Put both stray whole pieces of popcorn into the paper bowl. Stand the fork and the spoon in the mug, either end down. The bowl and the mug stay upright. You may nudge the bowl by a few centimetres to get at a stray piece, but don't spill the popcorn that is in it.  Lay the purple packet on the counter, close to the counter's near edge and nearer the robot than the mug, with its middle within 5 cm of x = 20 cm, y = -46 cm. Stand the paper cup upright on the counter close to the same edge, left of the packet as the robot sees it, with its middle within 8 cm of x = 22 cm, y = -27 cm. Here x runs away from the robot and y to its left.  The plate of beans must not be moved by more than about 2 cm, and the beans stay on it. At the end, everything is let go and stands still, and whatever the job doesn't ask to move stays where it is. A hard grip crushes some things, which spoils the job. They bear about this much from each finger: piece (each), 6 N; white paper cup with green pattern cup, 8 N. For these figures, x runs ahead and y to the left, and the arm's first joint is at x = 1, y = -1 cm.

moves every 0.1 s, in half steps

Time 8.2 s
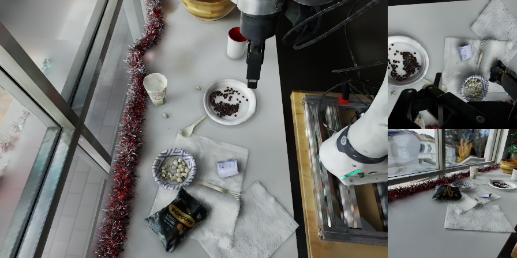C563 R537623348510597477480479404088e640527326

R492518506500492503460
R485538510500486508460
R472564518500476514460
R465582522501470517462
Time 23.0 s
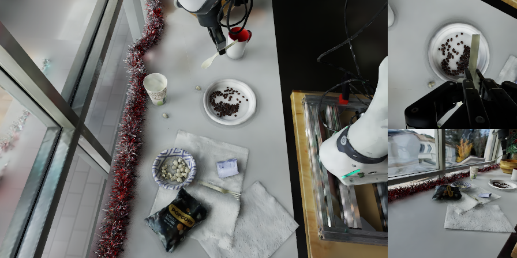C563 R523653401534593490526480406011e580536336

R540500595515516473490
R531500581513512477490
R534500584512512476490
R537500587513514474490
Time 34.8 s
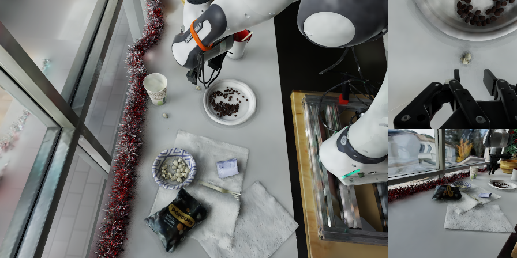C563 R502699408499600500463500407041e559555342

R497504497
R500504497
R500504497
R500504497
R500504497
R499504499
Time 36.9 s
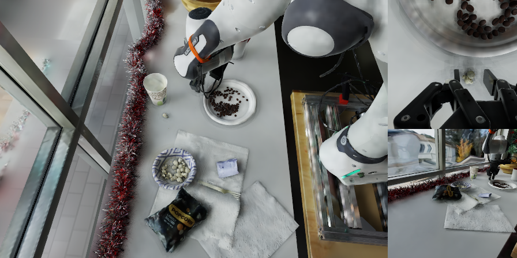C563 R506710406502600499461500408041e555561343

R493516507
R492508506
R492504506
R493502504
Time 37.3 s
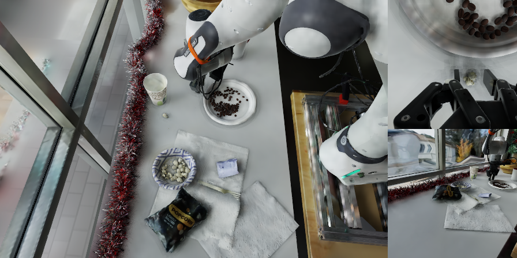C563 R506711406502600499461500408041e554562344

R493502504
R493502504
R496502504502500504473
R499500501500500503473
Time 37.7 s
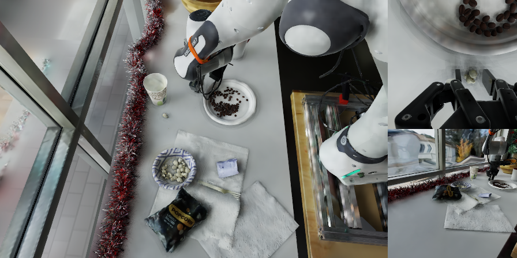C563 R505712407500600500461500408033e555562345

R500500500499500501476
R501498499500500500486
hold
hold
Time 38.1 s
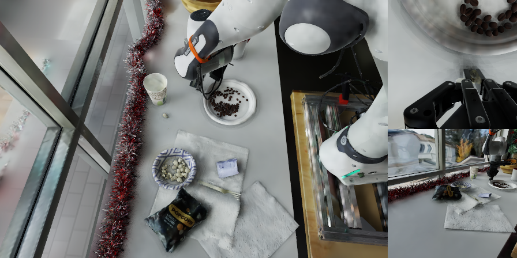C563 R505712407500600500462500408013e555562345

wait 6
R494472500
R489448503
R486424506
R489410506
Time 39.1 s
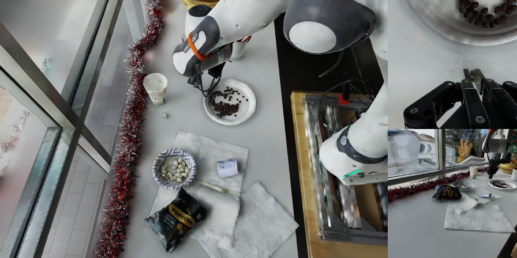C563 R502708408498600501462500407013e556560344

R497430503
R506456497498504496500
R514482497497504494500
R520498494498504493500
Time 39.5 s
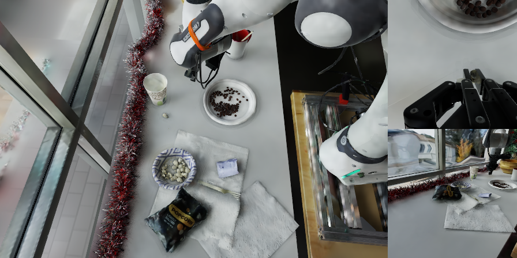C563 R499699409497600500463499407013e559556343

R521502495498504493500
R520500497498504493500
R516500498
R510498498
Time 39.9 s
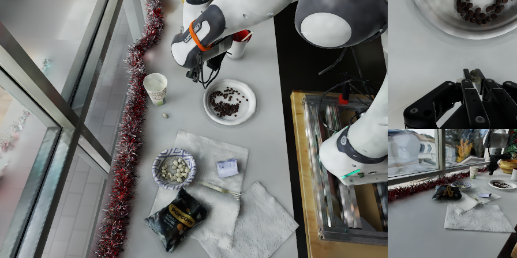C563 R502699408500600500461500408013e559556343

R504496498
hold
hold
hold
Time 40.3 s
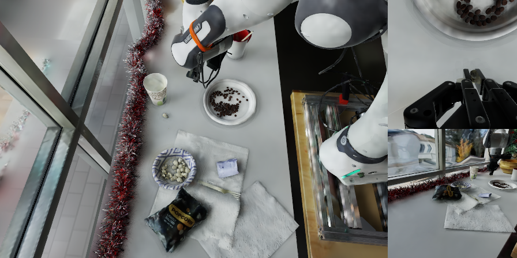C563 R502699408500600500461500408013e559556342

hold
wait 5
R493494472
R488484445
R487484444
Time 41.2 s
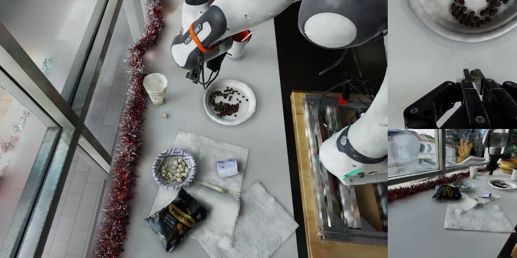C563 R501698405500600499461499408013e559554341

R485484428
R486486421
R486488416
R490492438
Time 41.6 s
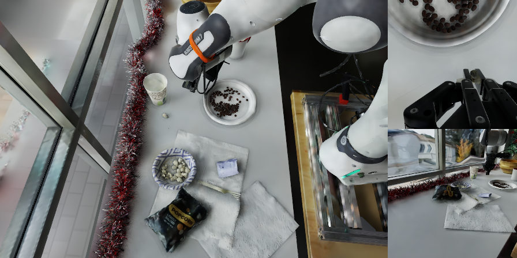C563 R499696392501600498461498408013e561551336

R488494437
R487496435
R485496425
R486496442
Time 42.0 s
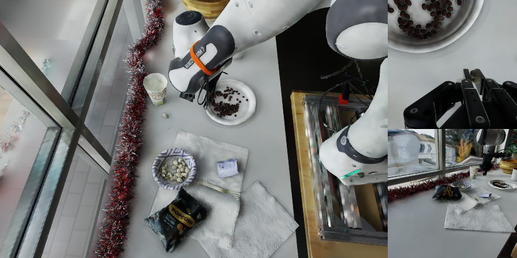C563 R497696381502600498461499408013e562549331

R483496437
R481498433
R479498423
R483500440
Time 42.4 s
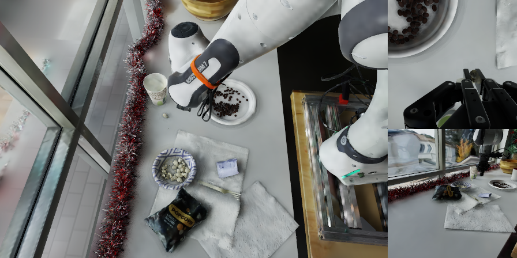C563 R496696372502600498461499408013e563548327

R481500435
R481500430
R478500419
R480500437
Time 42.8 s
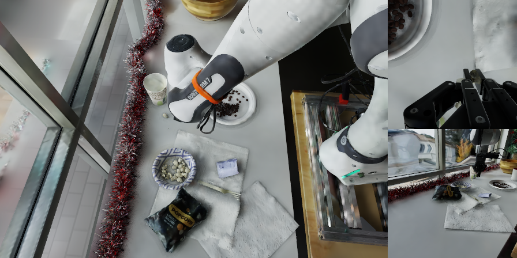C563 R493696359502600498461499408013e564547322

R478500433
R478500430
R476500420
R480500437
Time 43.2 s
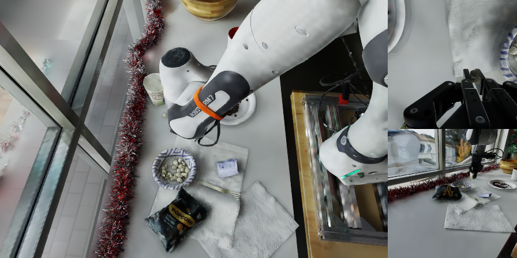C563 R491696348502600499461500408013e565547317

R478500433
R478502430
R475502419
R477502437
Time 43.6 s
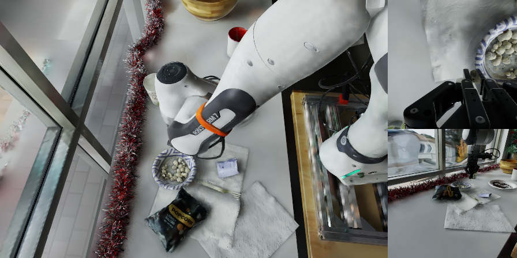C563 R490696337502600499461500408013e565547313

R474506431
R474510431
R471514429
R471514443
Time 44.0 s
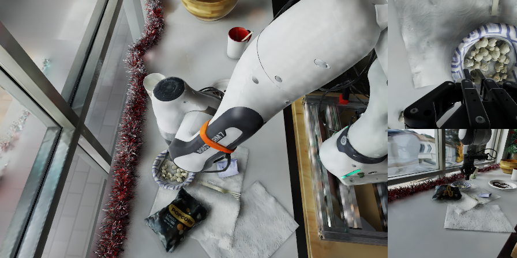C563 R489696326502600499461499408013e566547310

R470526458
R470538474
R470546483
R470546488
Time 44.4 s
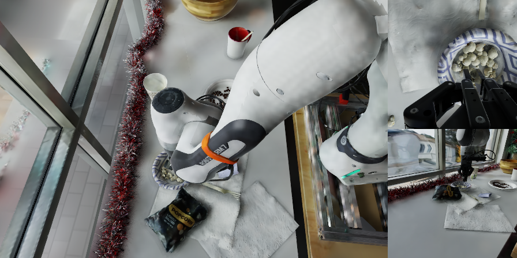C563 R489698321502600499462500408013e565548308

R470546491
R470542494
R470540497
R472540498
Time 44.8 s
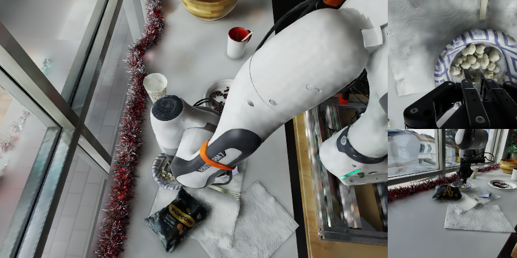C563 R488701321502600500462501407013e563550306

R472540498
R472540498
R472536498
R472530498
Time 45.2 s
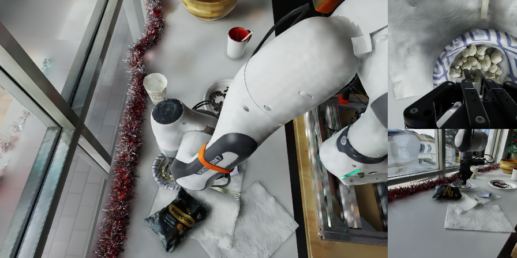C563 R488704320502600501462501407013e562552306

R473524499
R474520498
R474520498
R479518499
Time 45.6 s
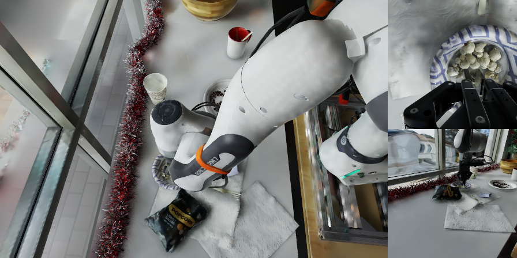C563 R487705320501600500461500408013e561553306

R484516502
R490510502
R497502500
hold
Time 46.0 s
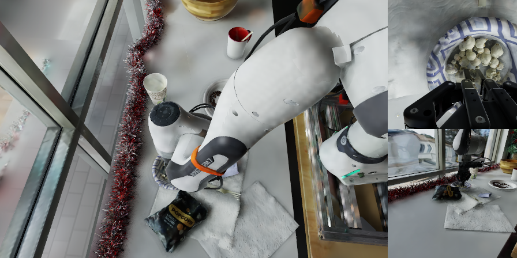C563 R485708320500600500460500408013e559555306

R501494499
R504494498
R504494498
R504494498
R504494498
R504494498
R504494498
R504494498
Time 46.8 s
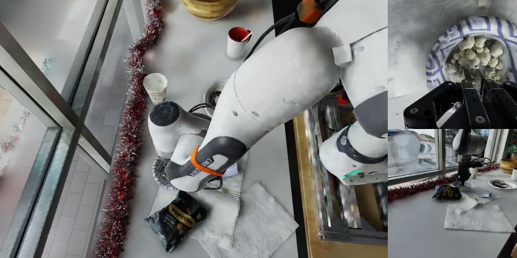C563 R484707320500600500461500408013e559555306

R504496498
R506496500
R507498501
R507500501
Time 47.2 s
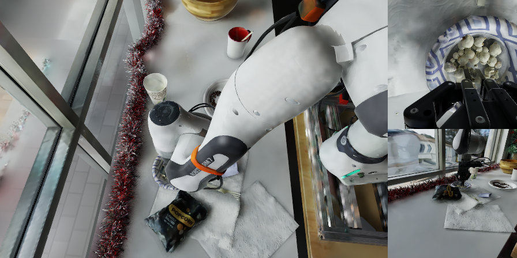C563 R484707320500600500461499408013e559555306

R506500500
hold
hold
hold
hold
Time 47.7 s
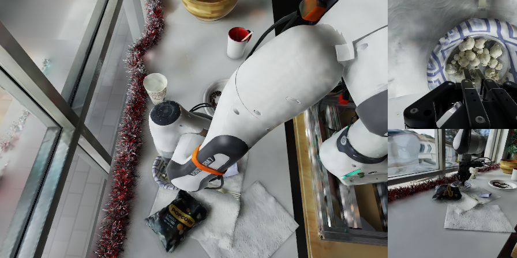C563 R485707320500600500461500408013e559555306

R500500500500498500515
R500500500500498500515
R500500500500500500512
hold
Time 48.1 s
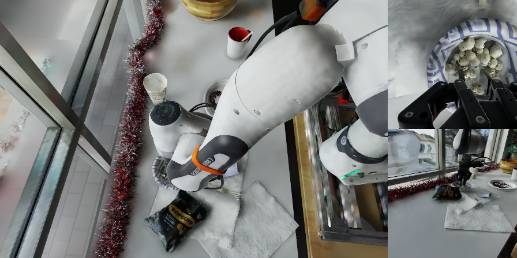C563 R485707320500600500461500408029e559555306

hold
hold
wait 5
R503474497
R506448497500500497500
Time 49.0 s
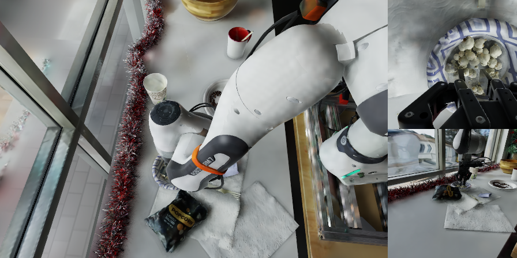C563 R485706320500600499461499408029e560554306

R526418486497498489508
R549398477495498482508
R570412467492498476506
R587434461492500473500
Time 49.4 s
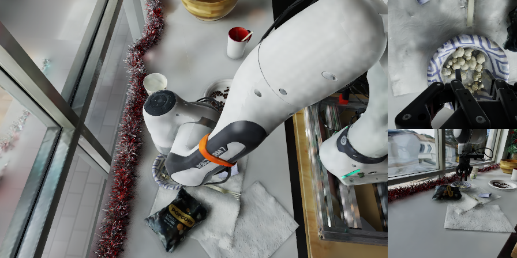C563 R490694315508600495463498407037e567547307

R585460465494500475500
R584486469496500475500
R576504475498500479500
R566512477499500480500
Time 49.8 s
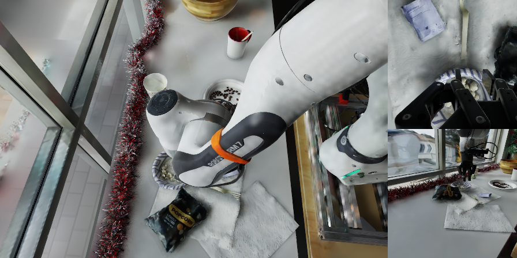C563 R502691309520597490464498407037e571542309

R555514480499500483500
R533508485501502487500
R524508489501502490500
R517510491500502492500
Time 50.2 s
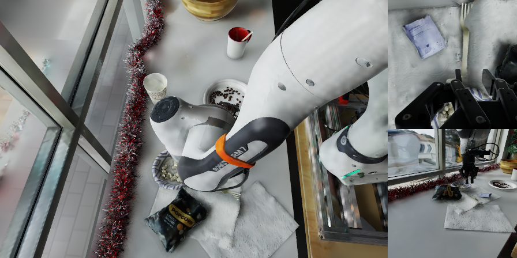C563 R509693307526596489465499406037e572542308

R517512491500502492500
R514514491501502493500
R513516493501504493500
R510516493500504494500
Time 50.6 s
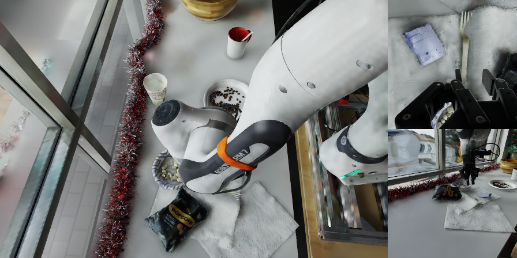C563 R512694305529595488466499406037e572542308

R510518493498504493500
R507518496500504494500
R501518499500504494500
R499516501
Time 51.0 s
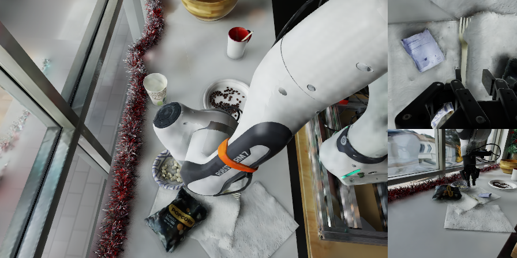C563 R514694304531594488466499406037e572543308

R494514503
R492512503
R492512503
R492512503
R492512503
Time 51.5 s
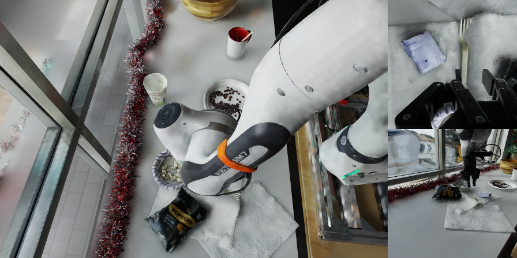C563 R515695304532594487465499406037e571543308

R489508503
R489506500
R490502499
R494500497
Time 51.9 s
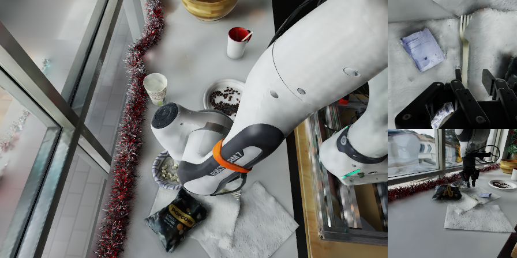C563 R513696305532594487464499407037e570544308

hold
hold
hold
R503498500
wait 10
R520520497
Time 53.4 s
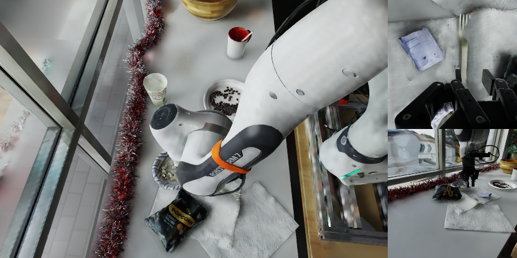C563 R513696304532594487464500407037e569545307

R535542492
R538558489
R532570492
R518570498
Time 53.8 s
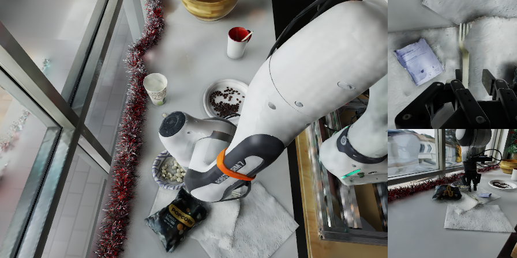C563 R518701302533593487463500407037e568545306

R509566503
R500554506
R496544507
R490530507
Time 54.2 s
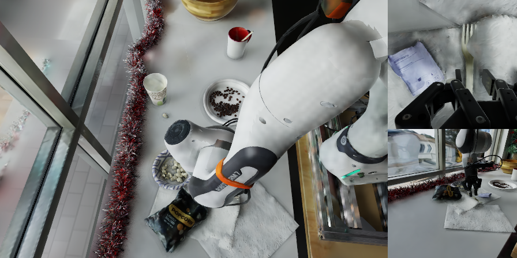C563 R521708302534593488463501407037e565549304

R487520507
R486514506
R485514505
R485512505
R486512503
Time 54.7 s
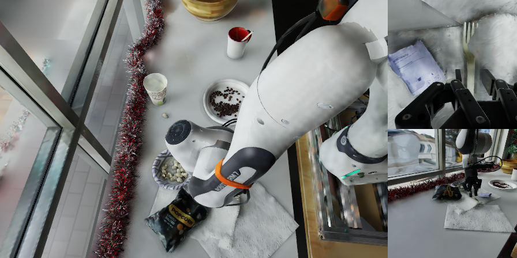C563 R521709302533593488463501407037e565550304

R487512505499498504464
R492510503500500503464
R494508500501500501467
R497504500500500500477
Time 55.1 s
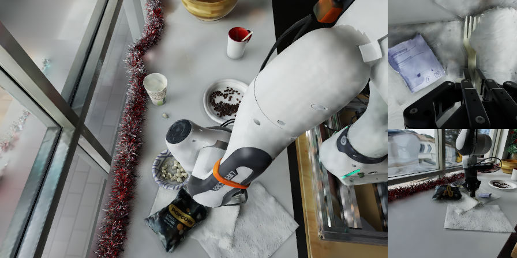C563 R520711303532594487463500407012e564551305

R499500499500500500486
R499500499500500500491
R499500499500500500491
R499500499500500500491
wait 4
R497478500
R497456500
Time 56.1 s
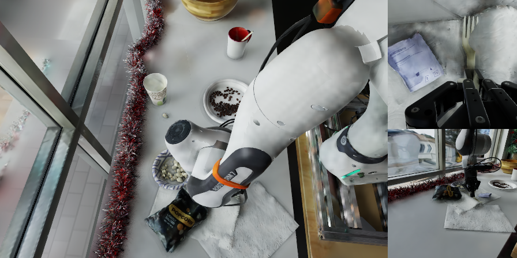C563 R519711302531594487464500407010e564550305

R496434502
R500414503
R506422505
R513438507
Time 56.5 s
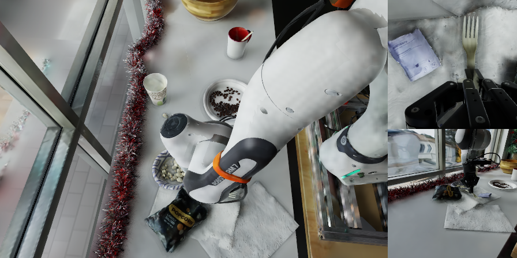C563 R516704302530594486464497407010e566547306

R521458506504502496491
R527474506505502494491
R526482505504502496491
R517488502
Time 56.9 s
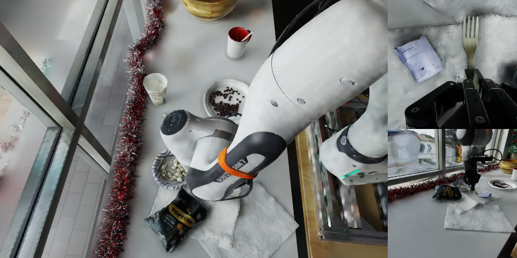C563 R518700303532594487464499407010e569545307

R508492500
R501496501
hold
R496500502
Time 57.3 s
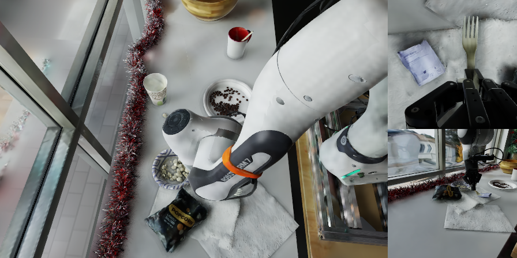C563 R519699303532594487463500407010e570544307

R496502502
R496502499
R496502499
R496502499
R496502499
R496502499
R496502499
R496502499
R496502499
R497502500
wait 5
R500480508507508498491
R502456516513516498491
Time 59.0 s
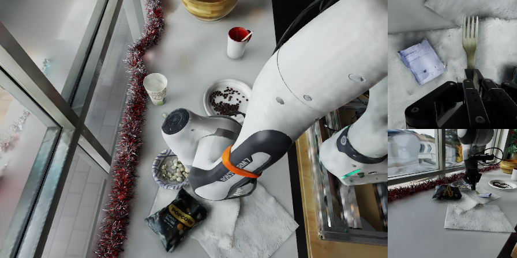C563 R519699303532594488462501407010e571543307

R504420525523530496491
R508386529527540495491
R512364528530546495491
R516354526530548498491
